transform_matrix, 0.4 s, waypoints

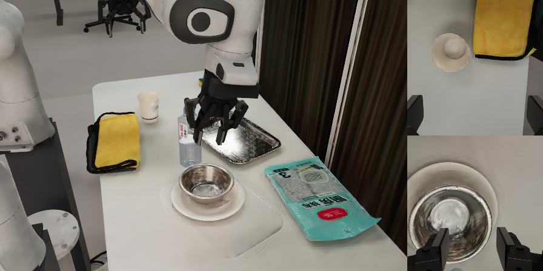R 445 -210 198, -19 -1 -98, -98 -1 19, 40. L 330 254 295, -1 -1 -100, -100 -1 1, 85. Camera 246 -867 645, 23 81 -54, 96 -27 0
right matrix: 0.011 -0.981 -0.192 0.445 -1.000 -0.010 -0.006 -0.210 0.004 0.192 -0.981 0.198; gripper: 0.040
left matrix: 0.009 -1.000 -0.007 0.330 -1.000 -0.009 -0.008 0.254 0.008 0.007 -1.000 0.295; gripper: 0.085

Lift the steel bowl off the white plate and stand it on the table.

right matrix: 0.016 -0.927 -0.376 0.543 -1.000 -0.013 -0.009 -0.170 0.004 0.376 -0.927 0.113
